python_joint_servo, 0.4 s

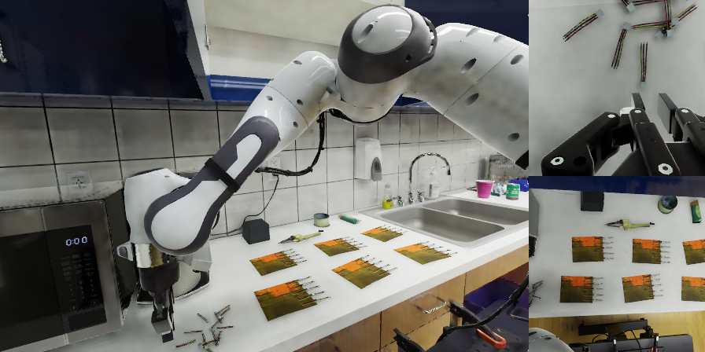R joints 27 47 28 -95 -28 134 -19, 419 529 46, -1 0 -100, -100 8 1, 20. Camera -46 487 424, 91 -39 -13, -40 -91 -5
arm.servo_j([0.478, 0.812, 0.486, -1.664, -0.494, 2.341, -0.332])
arm.gripper.move(0.020)

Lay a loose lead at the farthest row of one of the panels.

arm.servo_j([0.474, 0.809, 0.488, -1.677, -0.495, 2.348, -0.332])
